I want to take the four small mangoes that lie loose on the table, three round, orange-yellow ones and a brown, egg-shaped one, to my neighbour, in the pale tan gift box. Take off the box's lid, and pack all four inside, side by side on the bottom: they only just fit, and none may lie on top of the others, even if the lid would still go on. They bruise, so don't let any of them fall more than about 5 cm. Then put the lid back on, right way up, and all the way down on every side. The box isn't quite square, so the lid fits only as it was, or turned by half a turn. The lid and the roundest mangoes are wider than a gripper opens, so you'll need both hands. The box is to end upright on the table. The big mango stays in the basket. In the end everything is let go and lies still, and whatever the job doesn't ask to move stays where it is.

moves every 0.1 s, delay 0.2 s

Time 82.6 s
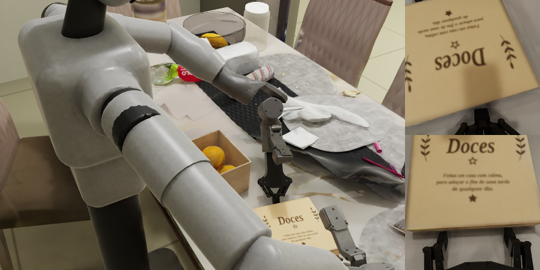C539 R561704385482572567597500525072e515605318 L548705429504573432400499492000e479618501

R496449514503498500500 L499446493497500498500e494482523
R492445516503497500500 L495441494497500499500e490482526
R484449525503496499500 L484445502497500499500
R476456532503495500500 L475452510497499498500
R471470536503494500500 L470467513497498499500
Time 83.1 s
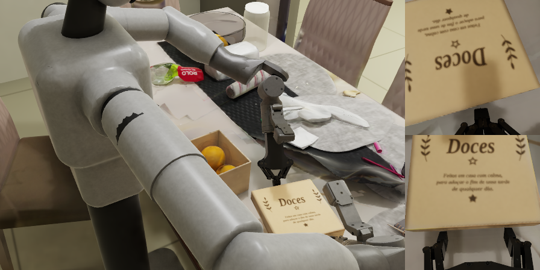C539 R559685387481572566596501526072e511596313 L546687431505574433400498491000e475611511

R472480534503494500500 L470477512497498499500
R473486532503495500500 L472483510497498499500
R472488532503495500500 L472485510496498499500
R471490533503495500500 L471486511496498499500
R471491532503495501500 L471488511497499500500e468503520
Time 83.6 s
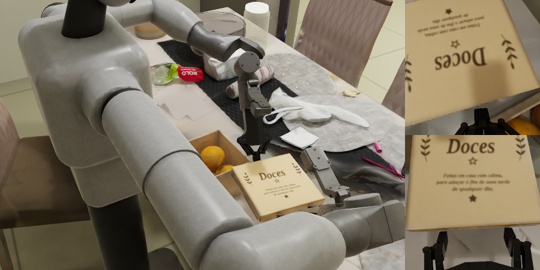C539 R549675399478572565595500532072e508591311 L533677442510574434401500485000e462605527

R471492533503494501500 L471490511497499500500e467504518
R471493534502494500500 L470492512497498499500
R471492533503495500500 L471493512498498499500
R470492533503495501500 L471493512498499499500
R472493531503495501500 L472494510498499499500
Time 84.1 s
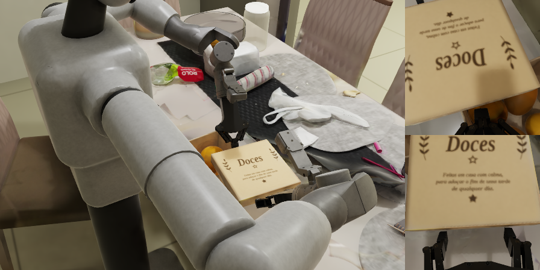C539 R537674411474573564593501537072e509593311 L520675453514573433402499479000e445604537

R475493528503495500500 L476494508498499499500
R479493524503495500500 L480494504
R481493521503496501500 L484494501498500499500
R483493519503497501500 L487494500
R485493517503497501500 L489494498
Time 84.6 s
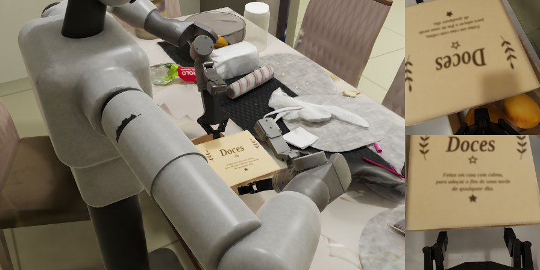C539 R528674420471573562591501541072e512596313 L509675461517574434403499474000e431602542

R487493515503497501500 L491494496497502499500e489504501
R488493513503497500500 L492493495497501499500e491504501
R488493513503497500500 L493494494497501499500
R488494513503498501500e501509502 L493494495
R487494513503498501500e501509502 L492494495
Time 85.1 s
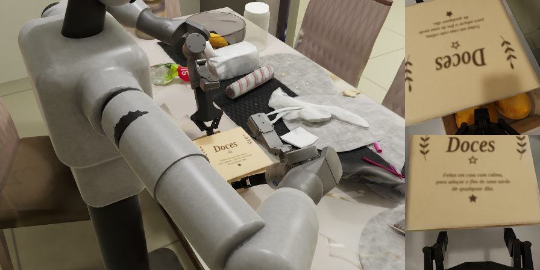C539 R525674424470573562590501543072e513598314 L504675465518574435404499473000e424603543

R488495511503498501500 L493494493498502499500
R491495509502498501500 L496494491498502499500
R492494508502498501500 L498494490498502499500
R492493508503498501500 L498494490498502499500
R493493508503498501500 L498494490498502499500
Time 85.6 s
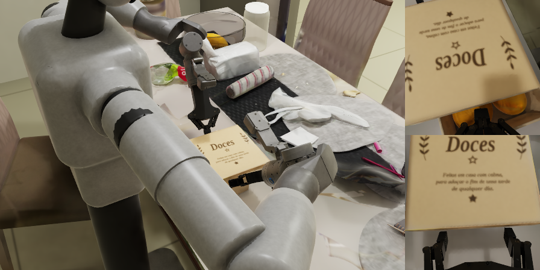C539 R524674426470573562590501544072e514600315 L503675466518574435404499472000e421602543

R493493508503498501500 L498494490497502499500
R493493508503498501500 L498494490497502499500
R493493508503498501500 L499494490497502499500
R493493508503498501500 L498494490498502499500
R486492517504496504500 L489489498499500502500
R479491526505494508500 L480484505500498506500
R479495528506494509500 L480485507499497507500
R481499525505495508500 L483489505499497505500
R485503517504496505500 L489498498
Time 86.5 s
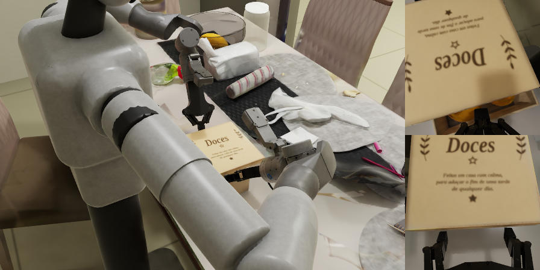C539 R521674429464570562588504547072e516603317 L498674469516576437405495470000e418601544

R489506510503498503500 L495505492
R488503507503498502500 L494504491497502499500
R485499508503498502500 L492501492497503499500
R484495509503499501500 L490497493498502499500
R483494510 L489496493
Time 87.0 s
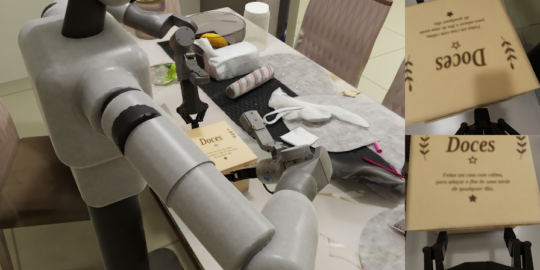C539 R517678434458566562586508550072e518609321 L494675473515577438407491466000e413600544

R484494509 L490497492497502499500
R486494508502498500500 L492498491497503498500
R488495507502498499500 L494500491497503497500
R490495507502498498500 L496501490497502497500
R491495506502498498500 L497501490497502497500
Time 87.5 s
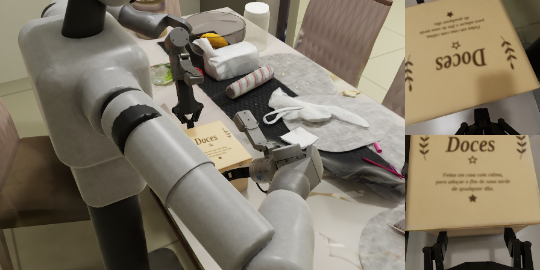C539 R514679435459567562587507549072e518609321 L490676474516577438406492466000e409599543

R491495506502498498500 L497501490496502496500
R491495506501498498500 L497501490496502496500
R491495506501498498500 L497501490497502496500
R491498506 L498503490497502496500
R492500506502498499500 L499506490497502497500
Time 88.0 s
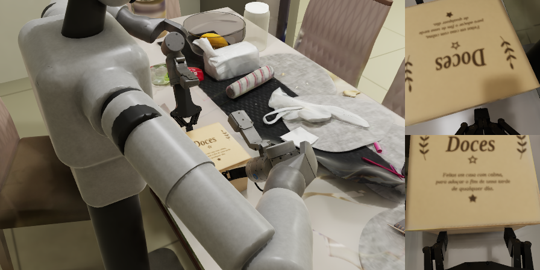C539 R513680435463570560587503550072e518609321 L490679474520575437406496466000e407600543

R492502506502499499500 L499507490497502498500
R493503506 L499507490497502497500
R496500501 L496502495497502498500
R499497496502498500500 L493498501497501499500
R505485491 L493485508498501499534
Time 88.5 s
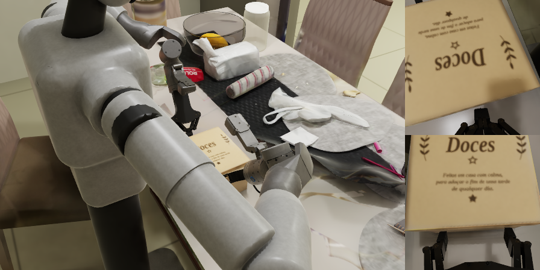C539 R513683435465572560587501549072e518609321 L490683474522574436406500466000e406601543

R512475487 L495476516499500500534
R518468489 L501466519500500499540
R518467490 L502464518500499499540
R511480494 L502477510499499499535
R505493498 L502491503499499499520
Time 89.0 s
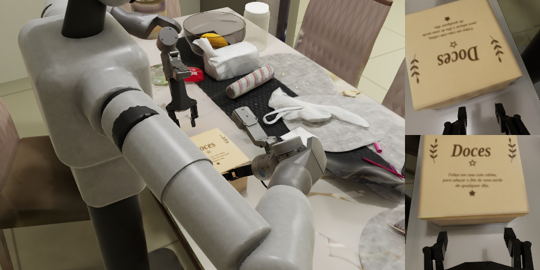C539 R516674431463571560586501551072e516604318 L487676479521572434405499469038e400598542

L501497499499500500506
L501498499
L501498499
L501498499
hold
hold
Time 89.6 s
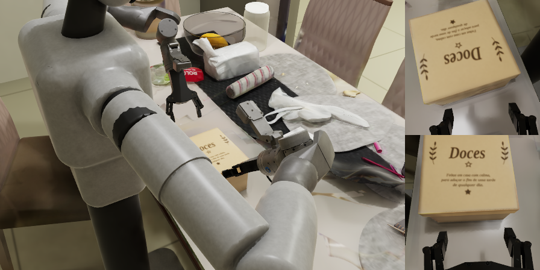C539 R519669430464571561586500551072e516601317 L487671481522572434405500468072e398597541

hold
hold
hold
hold
hold
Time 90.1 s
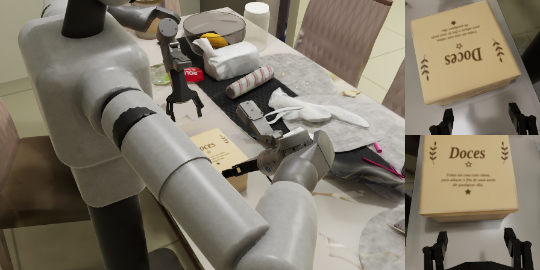C539 R519669430464571561586500551072e515601317 L488670481522572434405500468072e398597541

hold
hold
hold
hold
hold
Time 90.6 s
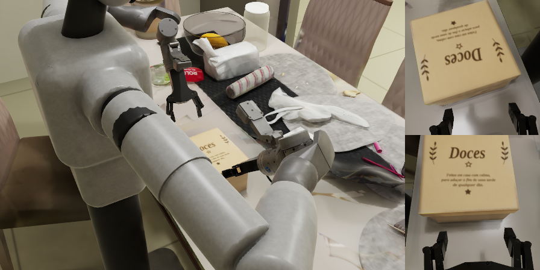C539 R519669430464571561586500551072e515601317 L487670481522572434405500468072e398597541

hold
hold
hold
hold
hold
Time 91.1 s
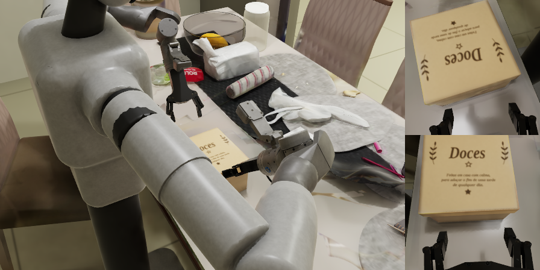C539 R519669430464571561586500551072e515601317 L487670481522572434405500468072e398597541

done
